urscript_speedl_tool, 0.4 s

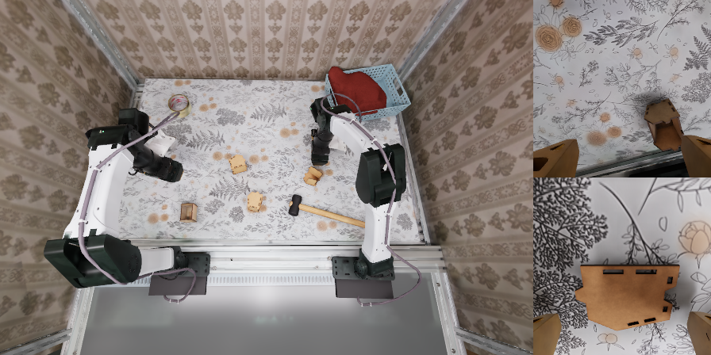R 201 829 399, -2 100 0, -4 0 -100, 79. L -307 677 253, 3 100 7, 96 -1 -27, 66. Camera 850, 1 94 33, 100 -1 0

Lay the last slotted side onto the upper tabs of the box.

speedl(in_tool([0.000, 0.000, 0.006, 0.00, 0.00, 0.00]), a=5) # right
rq_move(39) # right
speedl(in_tool([0.000, 0.000, 0.000, 0.00, 0.00, 0.00]), a=5) # left
rq_move(71) # left
